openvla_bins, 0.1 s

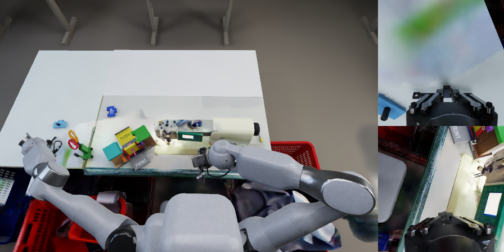R 47 162 990, -24 20 95, -28 -95 13, 0. L -863 130 1241, -40 9 91, -58 75 -33, 14. Camera 1171, -2 -44 -90

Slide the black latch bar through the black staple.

128 128 128 128 128 128 0 130 123 115 127 128 128 0
